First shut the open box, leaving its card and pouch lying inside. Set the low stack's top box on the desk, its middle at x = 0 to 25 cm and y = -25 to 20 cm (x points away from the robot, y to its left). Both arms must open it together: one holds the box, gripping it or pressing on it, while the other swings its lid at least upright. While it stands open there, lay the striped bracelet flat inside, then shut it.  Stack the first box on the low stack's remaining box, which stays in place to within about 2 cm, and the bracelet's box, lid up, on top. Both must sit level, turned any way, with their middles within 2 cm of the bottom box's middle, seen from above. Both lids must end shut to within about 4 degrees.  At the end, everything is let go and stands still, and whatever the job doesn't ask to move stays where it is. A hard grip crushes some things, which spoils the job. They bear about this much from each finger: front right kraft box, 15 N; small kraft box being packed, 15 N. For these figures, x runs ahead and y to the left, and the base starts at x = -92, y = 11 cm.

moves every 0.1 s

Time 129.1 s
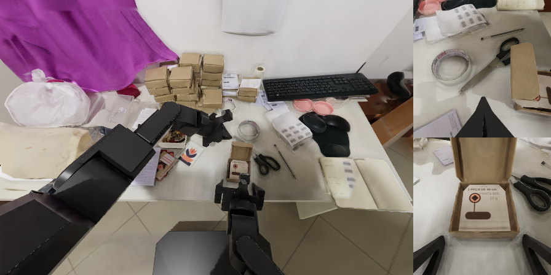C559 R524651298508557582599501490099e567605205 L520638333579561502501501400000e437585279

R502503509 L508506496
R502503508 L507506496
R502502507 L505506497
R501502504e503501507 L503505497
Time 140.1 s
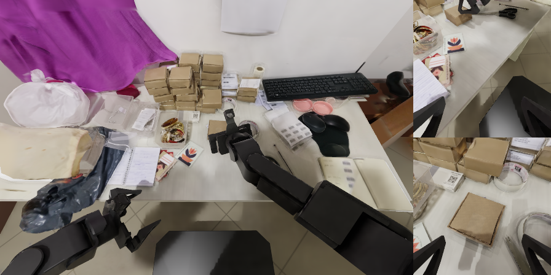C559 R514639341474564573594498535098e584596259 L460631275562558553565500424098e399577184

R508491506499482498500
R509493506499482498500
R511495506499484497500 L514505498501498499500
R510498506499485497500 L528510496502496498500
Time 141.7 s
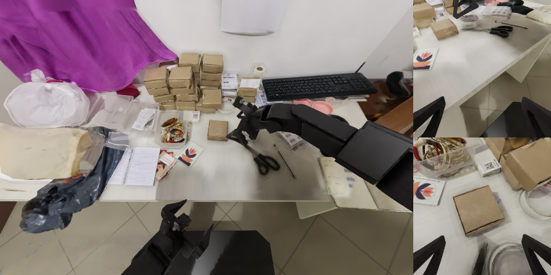C559 R522637345438572531544500590098e601573280 L494640272556544570577503437098e432591175

R504500503499495499500 L517512491
R505499506500496498500 L522511490498499497500
R504502503500496498500 L519510490
R503504500499496498500 L515511490
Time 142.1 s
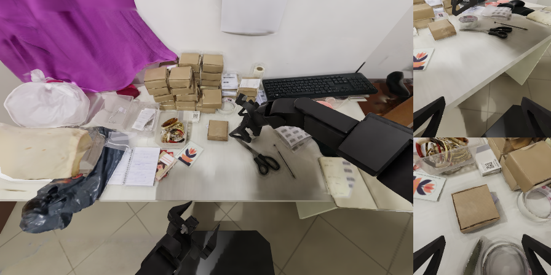C559 R524636347437573527539500592098e601570282 L498642272554543572579503439098e436592175

R503503500499497498500 L514510491498500499500
R500501501500497499500 L514509492
R499501500500496500500 L516509491498500499500
R499502501500496499500 L515508491
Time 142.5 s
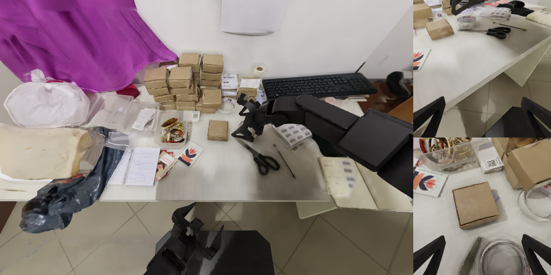C559 R525637347436573523534501594098e600569284 L501643271554542573580503440098e438592175

R499502501 L512508492
R497502500 L509507492
R496502498 L507506493
R496502498 L507505493
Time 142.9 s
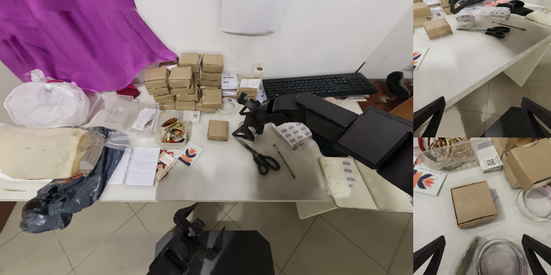C559 R525637348436574522534500594098e600568285 L502644271554542573580502440098e439592175

R496502498 L507506493
R497501498 L507506493
L506504495
L503502497
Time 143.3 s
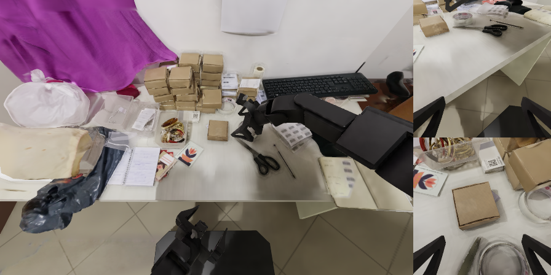C559 R525637348436574522533500594098e600568285 L503645270554543572579501439098e440592175

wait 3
B506500500
B510501500
B515502500
B518503500
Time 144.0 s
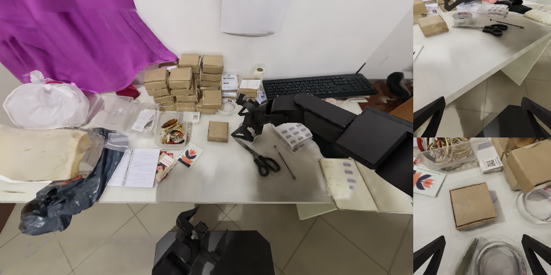C559 R525637348436574522533500594098e599568286 L504645270554543572579501439098e440592175

B520504500
B520504500
B520504500
B520504500
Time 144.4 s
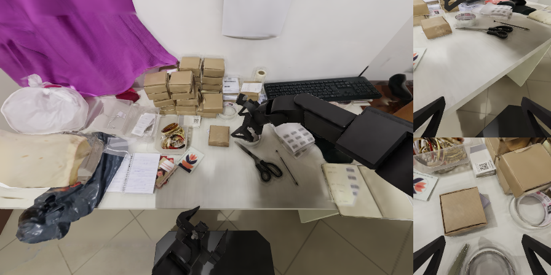C559 R522640346436574522534500594098e596571284 L500648268555543571579501439098e436595174

B520504500
B520504500
B520504500
B519504500
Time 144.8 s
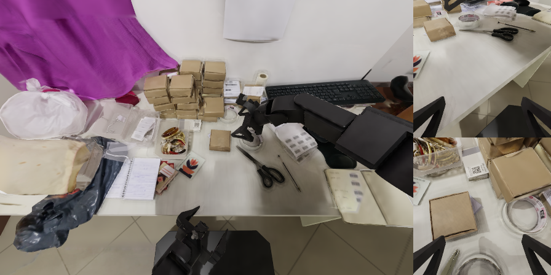C560 R527641346436574522533500594098e602572284 L506649268555543572579501439098e442596173

B519504500
B519504500
B520504500
B520505500
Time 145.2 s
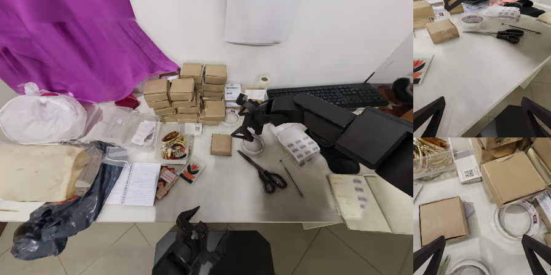C558 R524638348437574523534500594098e598569284 L502646270556543571578501438098e437593176

B520505500
B520505500
B520504500
B520504500
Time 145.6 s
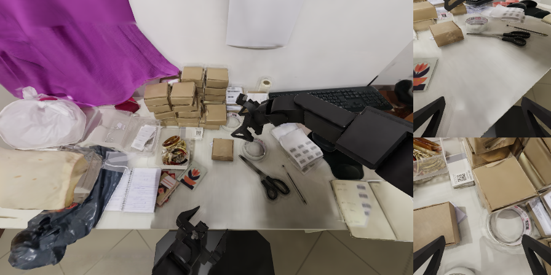C559 R526638349436574523534500594098e600569286 L504646271555543571579501438098e439594177

B520504500
B519504500
B519504500
B514503500
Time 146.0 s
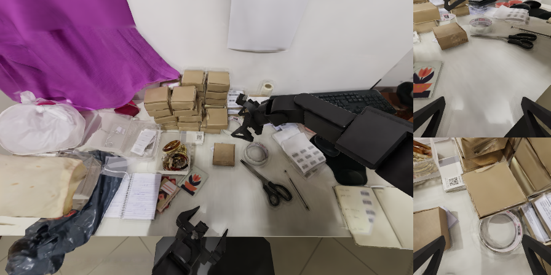C558 R522638349436574522533500595098e597569287 L502646271554543572579501439098e438593176

B510503500
B506502500
hold
hold
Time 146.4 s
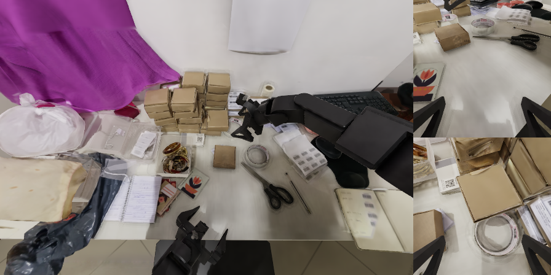C559 R528640345436574522533500594098e603571283 L507648267555543571579501439098e443595173

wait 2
R497502505
R493505509
R489508515
R489508518
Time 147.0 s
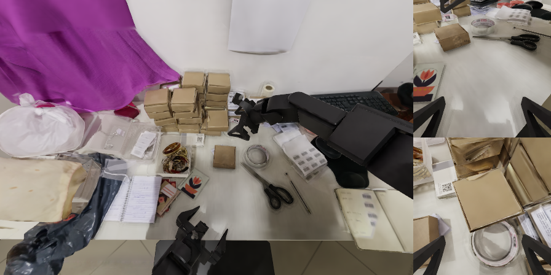C559 R525641348435573522532500595098e599571285 L507648267555543571579501439098e443595173

R494507515
R496508510
R496509506
R494508505
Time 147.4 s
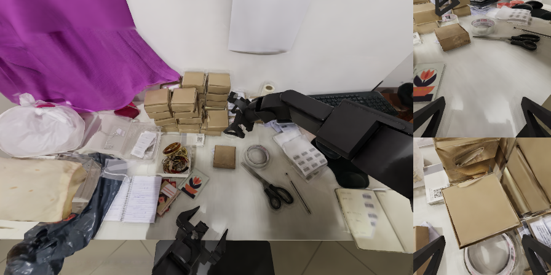C559 R522644351436573522533500594098e593571288 L507648267555543571579501439098e443595173

R494505505
R495503506
R496503505
R495503505
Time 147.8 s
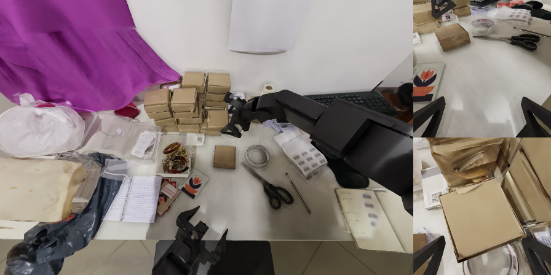C559 R519645352436574522533500594098e590571290 L507648267555543571579501439098e443595173

R495503504
R498502504
R501501503
R503501503
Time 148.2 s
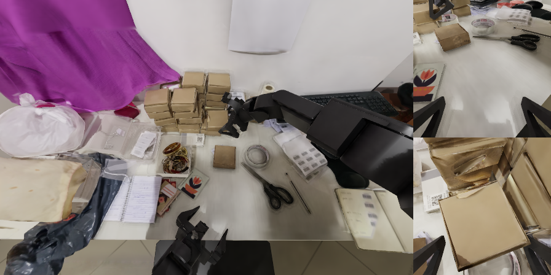C559 R518645352436573522533501595098e589571290 L507648267555543571579501439098e443595173

R502501503
R502501503
R501501502
hold
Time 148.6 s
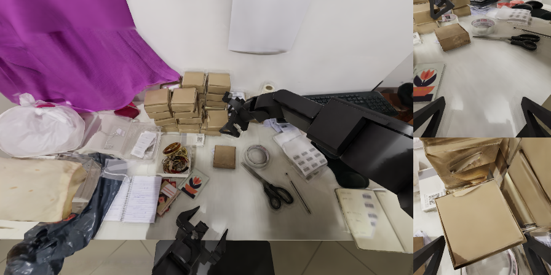C559 R519646353436574522533500594098e589571290 L507648267555543571579501439098e443595173

hold
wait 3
R500500500500500500495
R500500500500500500495
R500500500500500500495
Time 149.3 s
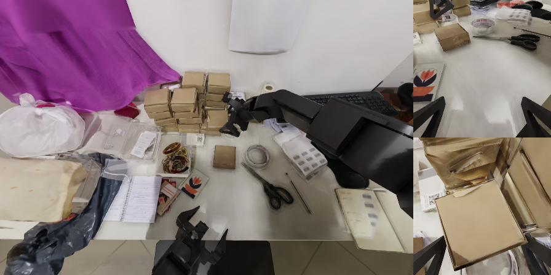C559 R518646353436574522533500594094e588571290 L507648267555543571579501439098e443595173

R500500500500500500495
R500500500500500500495
R500500500500500500495
R500500500500500500495
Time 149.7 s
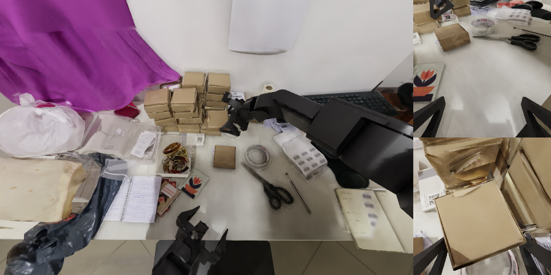C559 R518646353436574522533500594088e588571290 L507648267555543571579501439098e443595173

R500500500500500500495
hold
hold
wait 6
R505498496500500500495
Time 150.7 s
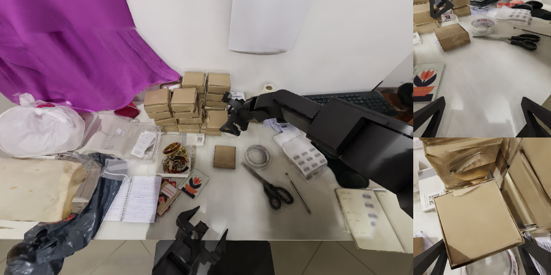C559 R518646353436574522533500594084e590571290 L507648267555543571579501439098e443595172

R511497492500500500495
R513485475500501500495
R518478460499504500508
R507482451501505503500
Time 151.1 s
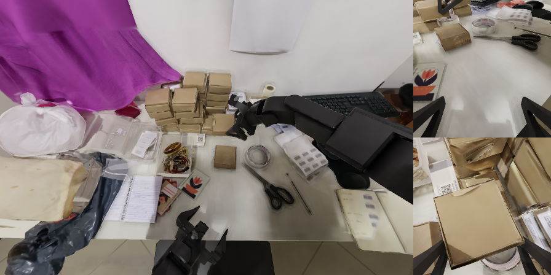C559 R525642344441576525539499592084e600574281 L507648267555543571579501439098e443595173

R495487454502507504500
R489491456500507504500
R489491457500508504500
R494492460501511503500
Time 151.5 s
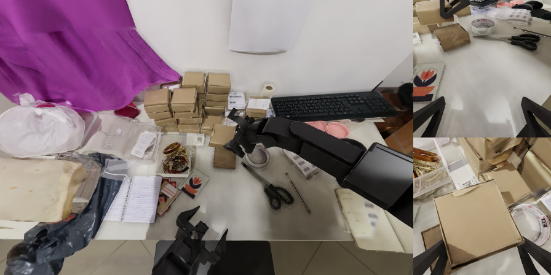C559 R522640329443575535552500585084e608582267 L507648267555543571579501439098e443595172

R499495459500510502500e511519457
R497496457500509502500
R497494460501511503500
R496494461500510502500
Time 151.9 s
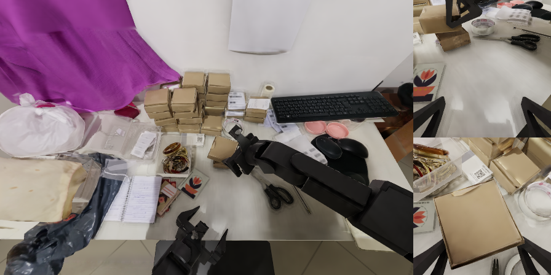C559 R522641315450574544566499575084e610589251 L507648267555543571579501439098e443595172

R498495460499510501500
R498494461500511502500
R496495461500511503500
R496500460499509503500
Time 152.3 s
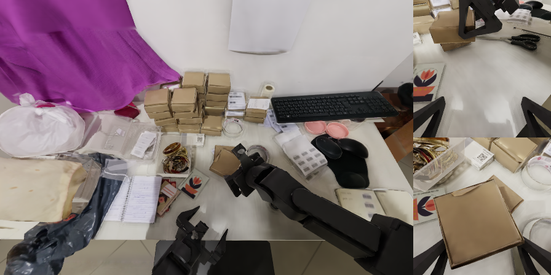C559 R524642301459575552578498563084e609594238 L507648267555543571579501439098e443595172

R495502460499507503500
R496503461499506502500
R498509463499503502500
R497511467e499502471
